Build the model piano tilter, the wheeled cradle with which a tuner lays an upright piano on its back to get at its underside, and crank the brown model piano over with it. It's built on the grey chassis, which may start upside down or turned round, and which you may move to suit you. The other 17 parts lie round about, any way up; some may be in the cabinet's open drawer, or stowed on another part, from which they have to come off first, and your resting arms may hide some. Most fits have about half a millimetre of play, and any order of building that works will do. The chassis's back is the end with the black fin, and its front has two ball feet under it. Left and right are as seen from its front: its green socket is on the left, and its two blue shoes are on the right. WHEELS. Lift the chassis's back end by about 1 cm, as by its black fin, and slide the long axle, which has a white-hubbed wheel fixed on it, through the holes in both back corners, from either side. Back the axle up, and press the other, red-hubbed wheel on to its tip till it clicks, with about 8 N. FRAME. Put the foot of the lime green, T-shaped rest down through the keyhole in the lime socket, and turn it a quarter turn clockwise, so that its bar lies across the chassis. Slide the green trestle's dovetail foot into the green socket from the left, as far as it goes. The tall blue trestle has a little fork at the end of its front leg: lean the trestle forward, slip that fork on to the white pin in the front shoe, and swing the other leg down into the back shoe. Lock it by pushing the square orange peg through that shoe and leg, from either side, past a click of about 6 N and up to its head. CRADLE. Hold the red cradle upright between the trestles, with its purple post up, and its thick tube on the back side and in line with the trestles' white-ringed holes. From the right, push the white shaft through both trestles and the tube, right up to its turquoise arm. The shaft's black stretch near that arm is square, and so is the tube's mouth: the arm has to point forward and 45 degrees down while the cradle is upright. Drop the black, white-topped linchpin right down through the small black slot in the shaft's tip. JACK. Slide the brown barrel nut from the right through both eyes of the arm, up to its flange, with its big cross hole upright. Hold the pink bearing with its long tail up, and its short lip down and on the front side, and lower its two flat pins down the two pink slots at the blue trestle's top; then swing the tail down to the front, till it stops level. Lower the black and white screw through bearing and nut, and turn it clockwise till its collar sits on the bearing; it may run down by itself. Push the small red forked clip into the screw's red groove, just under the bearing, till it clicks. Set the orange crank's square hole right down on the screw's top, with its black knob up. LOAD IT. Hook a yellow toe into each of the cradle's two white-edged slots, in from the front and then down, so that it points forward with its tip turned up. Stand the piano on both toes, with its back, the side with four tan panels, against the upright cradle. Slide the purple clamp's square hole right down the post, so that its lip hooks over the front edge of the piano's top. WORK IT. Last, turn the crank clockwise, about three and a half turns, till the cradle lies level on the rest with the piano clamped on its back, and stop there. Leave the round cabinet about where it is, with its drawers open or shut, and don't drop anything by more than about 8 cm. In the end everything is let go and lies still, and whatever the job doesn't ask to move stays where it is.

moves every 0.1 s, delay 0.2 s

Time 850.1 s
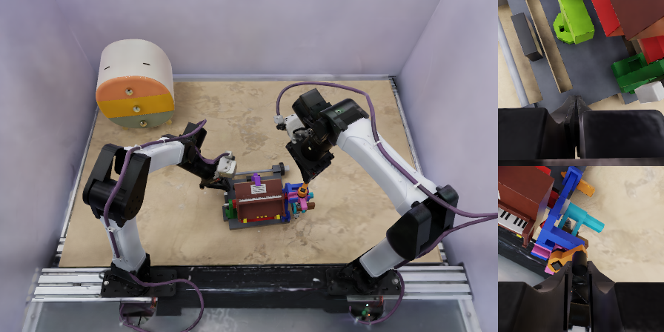C561 R536694348482598509579509560016 L487733360579557478478492403000

R504500497 L475538491495497518500
R505500495 L475538491495497518500
R506500494 L475538491495497517500
R507500492 L475538491495497517500
R506501492498500499490 L475538491495497518500
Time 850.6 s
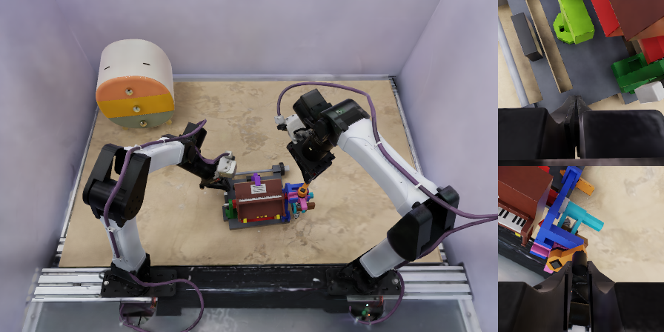C561 R537693347483598509580509560016 L487733360579556478478492403000

R504501492 L475538491495497518500
R502501493 L475538491495497518500
R500502496499500500490 L475538491495497518500
R500502495 L475538491495497518500
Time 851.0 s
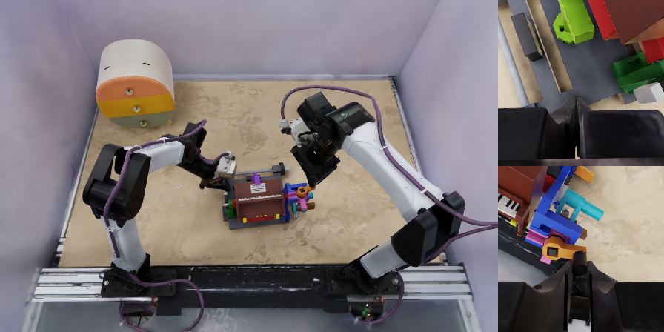C561 R539693344484598508580508559016 L487733360579556478478492403000

R499502495498500500490 L475538491495497518500
R499502493 L475538491495497517500
R499502492497500500490 L474538491495497518500
R499502493 L475538491495497518500
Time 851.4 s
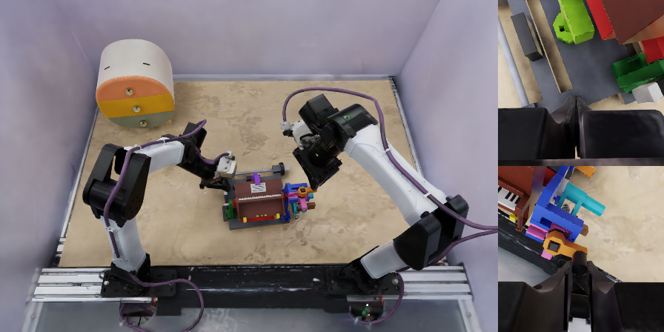C561 R540693342484598507580509559016 L487733360579556478478492403000

R498502493498500501490 L475538491495497518500
R497501492 L475538491495497518500
R497501492 L475538491495497518500
R495501492500500501490 L474538491495497518500
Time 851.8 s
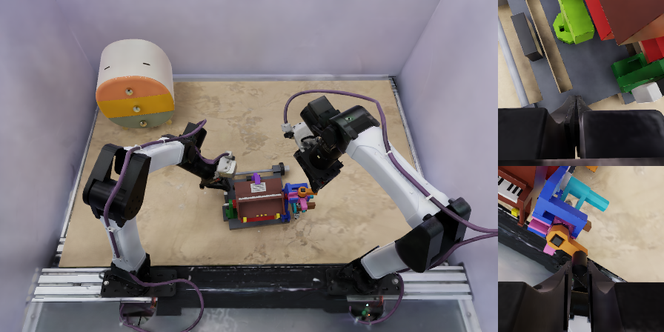C561 R540692340483598506580510559016 L487733360579556478478492403000

R494501491 L475538491495497518500
R494500492 L475538491495497518500
R492500492500501501490 L475538491495497518500
R492500494501501502490 L475538491495497518500
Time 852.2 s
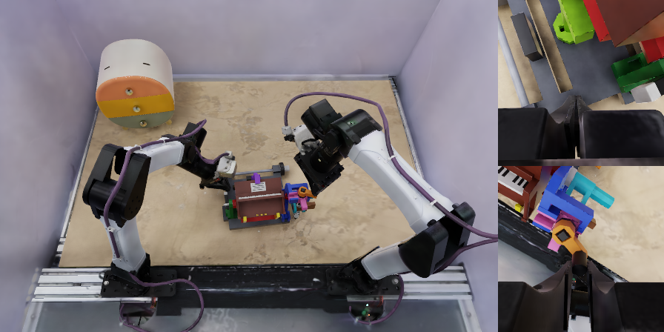C561 R540692338482598506579511560016 L487733360580556478478492403000

R491500494 L475538491495497518500
R490500494 L475538491495497518500
R488500495501501502490 L475538491495497518500
R488500496 L475538491495497518500
